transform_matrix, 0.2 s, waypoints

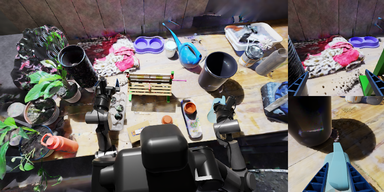R 350 -512 112, 69 -39 -60, -49 -87 1, 34. L 535 222 237, 96 -13 -23, -13 -99 0, 101. Camera 19 30 1137, 39 -2 -92, -9 -100 -2
right matrix: 0.530 -0.489 0.692 0.350 -0.291 -0.872 -0.394 -0.512 0.797 0.007 -0.604 0.112; gripper: 0.034
left matrix: 0.229 -0.132 0.965 0.535 -0.028 -0.991 -0.129 0.222 0.973 0.002 -0.230 0.237; gripper: 0.101

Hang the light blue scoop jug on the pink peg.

right gripper: 0.000
